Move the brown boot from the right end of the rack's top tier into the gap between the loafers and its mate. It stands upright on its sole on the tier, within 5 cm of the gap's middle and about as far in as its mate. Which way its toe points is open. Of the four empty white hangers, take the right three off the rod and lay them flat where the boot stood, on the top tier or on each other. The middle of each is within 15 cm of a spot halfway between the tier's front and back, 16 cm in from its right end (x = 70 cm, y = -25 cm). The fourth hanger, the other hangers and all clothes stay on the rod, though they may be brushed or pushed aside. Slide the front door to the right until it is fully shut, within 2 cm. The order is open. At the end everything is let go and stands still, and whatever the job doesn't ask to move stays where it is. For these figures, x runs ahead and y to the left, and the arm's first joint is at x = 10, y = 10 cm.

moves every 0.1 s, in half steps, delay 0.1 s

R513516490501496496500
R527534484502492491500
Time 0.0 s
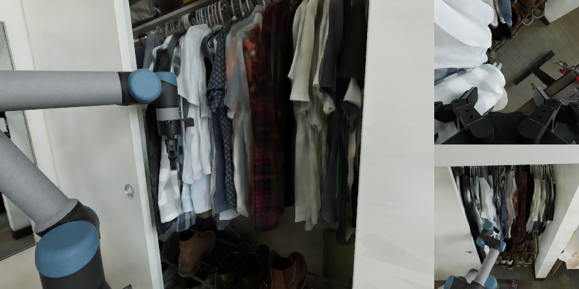C510 R461548425500600501521501402085

R555572466506482484500
R578604448508474475500
R600632435510468469500
R613650425513464463500
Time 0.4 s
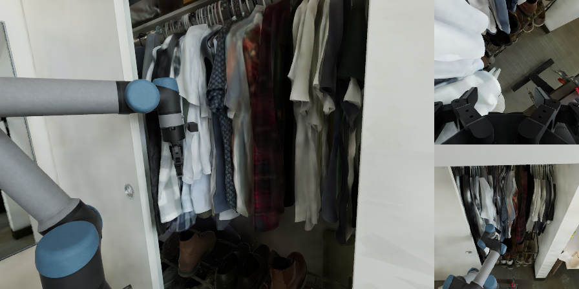C510 R468557421508600505528502404085

R620664426514460459494
R623672429518456457494
R624678440522450453480
R622684451526446451481
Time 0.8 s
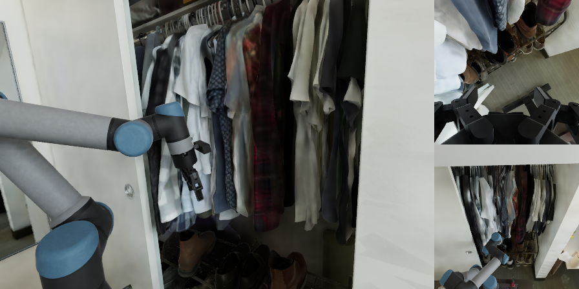C510 R484576413523596514545502411079

R616684468530442452469
R609682479534440450469
R590656490531446458474
R570632494527454462475
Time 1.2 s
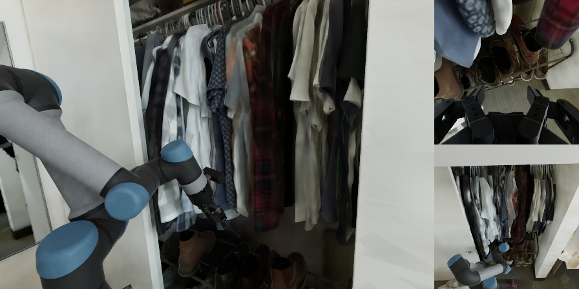C510 R499598409536587533565502424052

R544588498519468474488
R523556498511480483492
R508532499506490492500
R500518500503494497500
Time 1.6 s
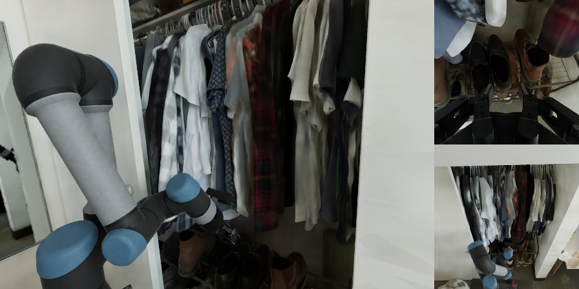C510 R505608409540580544575500434040

R497510500
R496506502
R496504502
R497502500
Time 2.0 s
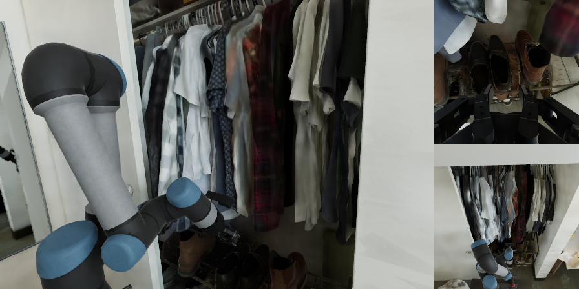C510 R505609409540580545576499435040

hold
hold
hold
hold
hold
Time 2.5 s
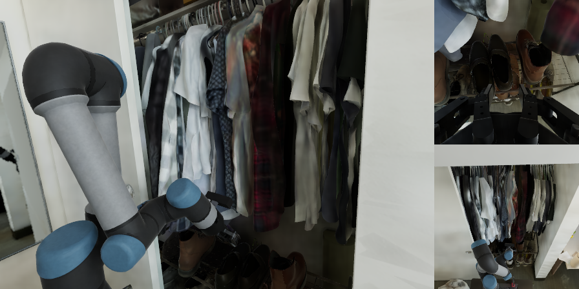C510 R505609409539580545576500435040

R519508493501500498500
R537518487
R576540472507498495500
R609558461509498492500
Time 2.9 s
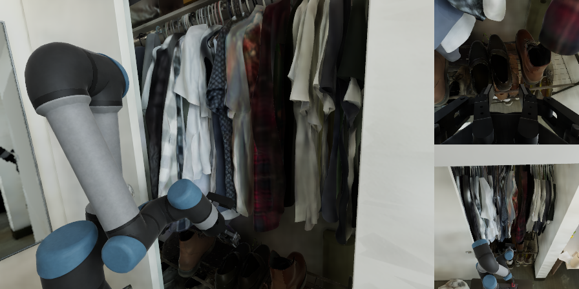C510 R507611408540580546576500435040

R639574450511496491500
R660586441513496488500
R673594450513496488500
R683600461513494488500
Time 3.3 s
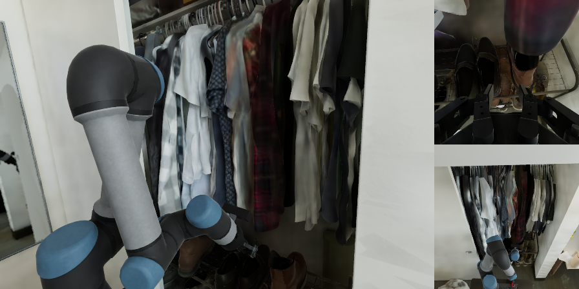C510 R524619402542576550577500436040

R679598496511496491500
R673596528509496492500
R644580546507498495500
R618566553504498495500
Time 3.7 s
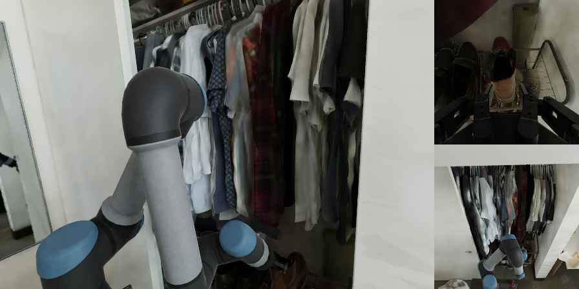C510 R545630401544572554578500437040

R579546543
R548530530
R527518518
R512510510
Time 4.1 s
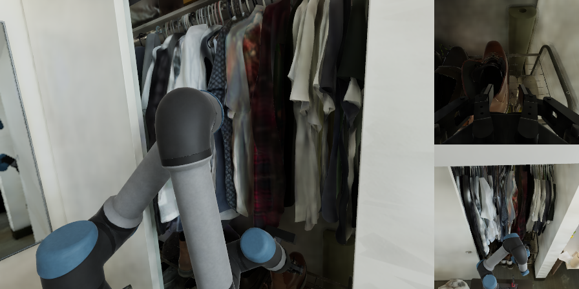C510 R554635406544571555578500437040

R508506506
R503504503
hold
hold
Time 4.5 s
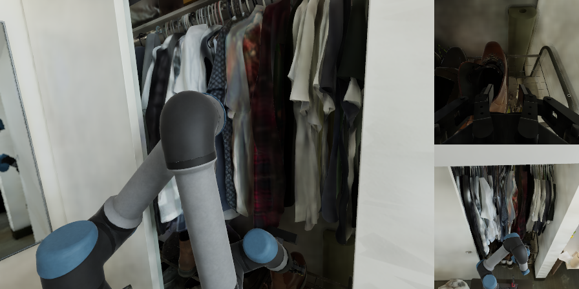C510 R555636407544571555578500437040

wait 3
R505508510499500502500
R510516519497500503500
R518530534496502505500
R527542546494502508500
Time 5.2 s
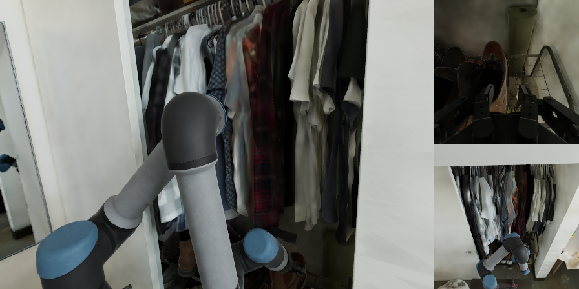C510 R556637408544571554578500437040

R530550554492502506500
R535554558491502508500
R533552557492502506500
R531548553492502506500
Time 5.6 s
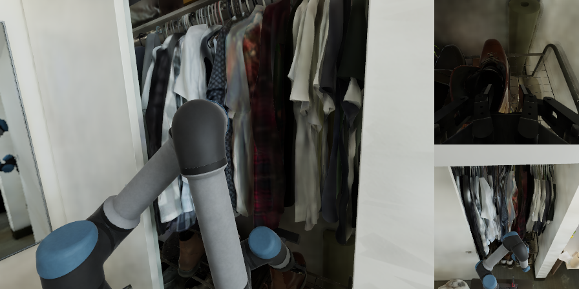C510 R559643414542574552577500437040

R522536539495502506460
R515524526496500505460
R508514515497500503460
R504508508
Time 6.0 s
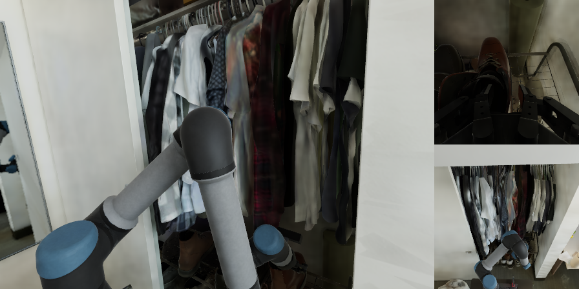C510 R562647419541576550577500436025

R503504505500500500475
R502502504500500500488
R500482503500500500492
R500462503500500500492
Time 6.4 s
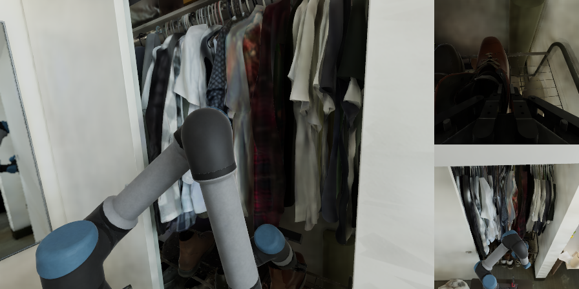C510 R562647419541577550577500436009

R499444502500500500491
R499430502
R500440500
R502454501
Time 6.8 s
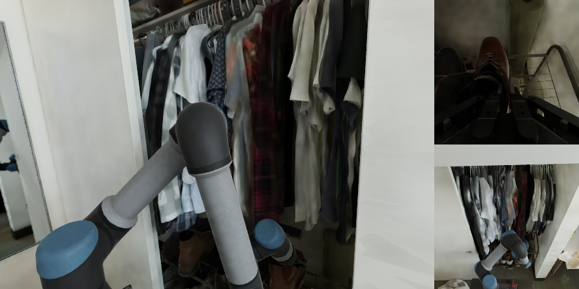C510 R562642419541577549577500436009

R502468501
R502480501
R500486500
R500488500
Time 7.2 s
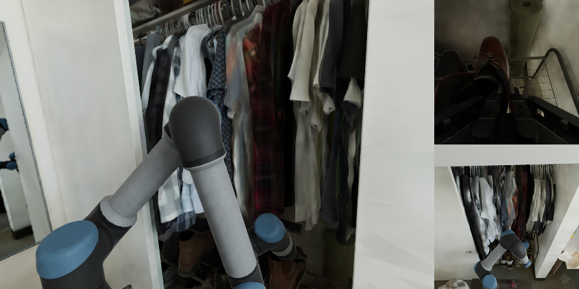C510 R562639419541577549577500436009

R500490500
R500492500
R500496500
R501498498
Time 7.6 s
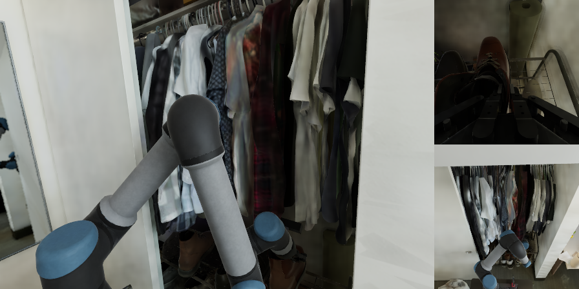C510 R562638419541577549577500436009

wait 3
R497490482
R491478464
R478452427
R468430395
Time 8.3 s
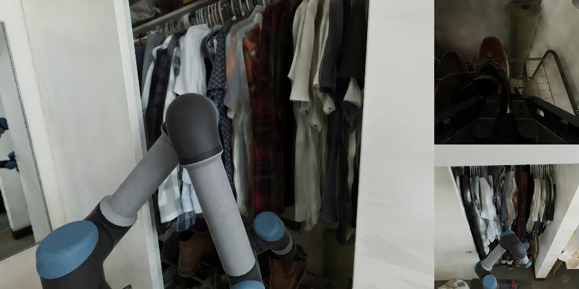C510 R561636417541576550577500436009

R443402376500496500491
R421382368500492500491
R383380406500488500492
R352384446502486501491
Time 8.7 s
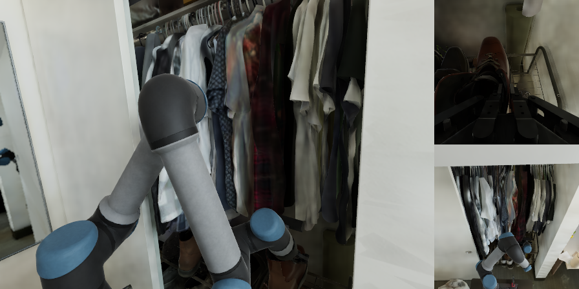C510 R555624402540576550578499438009

R331416511502488501491
R320446565502490501491
R314472605500492500491
R314488631500494500491
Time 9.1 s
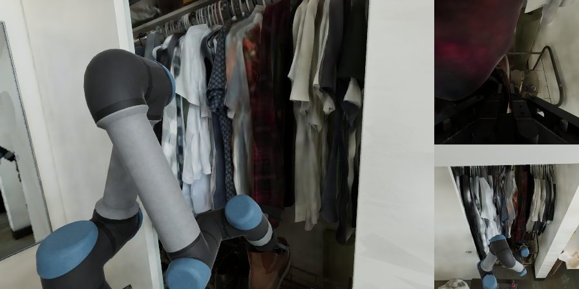C510 R535614404538576552581500442009

R312496642499494502491
R312500648
R311502649499494502491
R311502649
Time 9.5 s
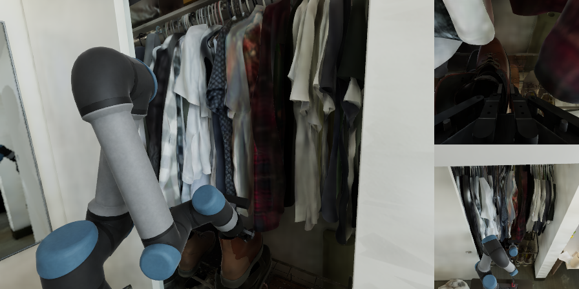C510 R513613421536577553583500444009

R314502649
R314504649500494500491
R348534633
R379566618
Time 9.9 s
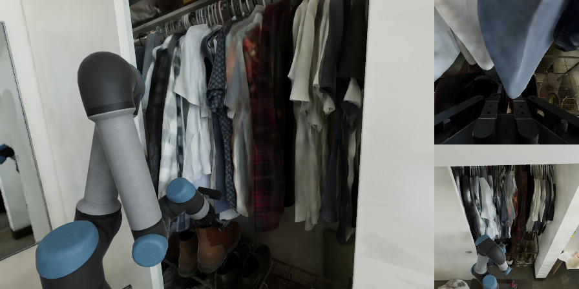C510 R489614441535577554584500446009

R431598591
R472620568
R502624554
R518624544
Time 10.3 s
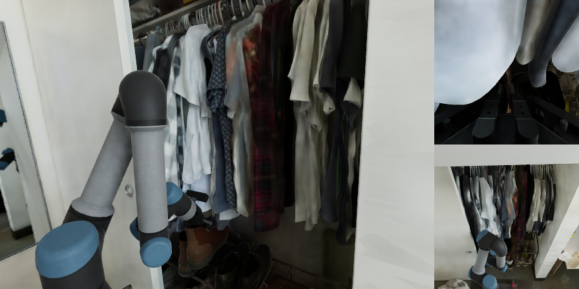C510 R484624450535576554584500446009

R522614539
R523606538
R518592528
R513580522
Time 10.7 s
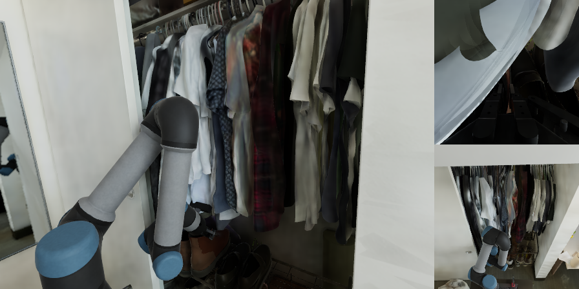C510 R487637454535576554584500446009

R508568515
R505560510
R502544507
R500530503
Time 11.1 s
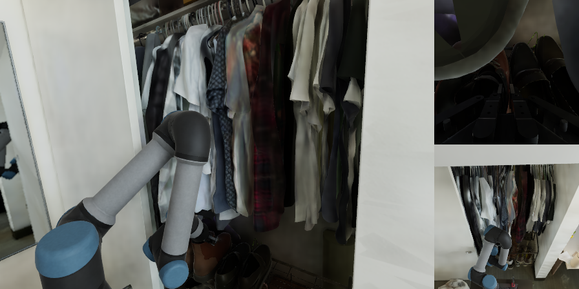C510 R488645456535576554584500446009

R499518502
R499512502
R499508502
R499506502
